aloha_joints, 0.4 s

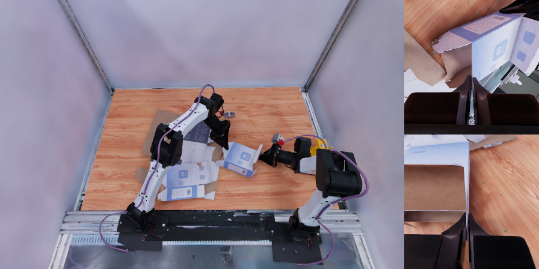R joints -6 103 32 27 -69 -34, 323 -190 31, 35 90 -26, 91 -40 -14, 2. L joints -30 141 127 -70 43 -10, 340 -32 82, -28 -63 -73, -27 -67 69, 2. Camera -146 34 953, 53 5 -85, 6 -100 -2
[-0.528, 2.457, 2.211, -1.224, 0.744, -0.172, 0.03, -0.105, 1.791, 0.564, 0.473, -1.199, -0.588, 0.03]

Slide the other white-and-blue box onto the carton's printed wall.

[-0.528, 2.453, 2.217, -1.244, 0.771, -0.163, 0.00, -0.105, 1.792, 0.563, 0.472, -1.195, -0.587, 0.00]
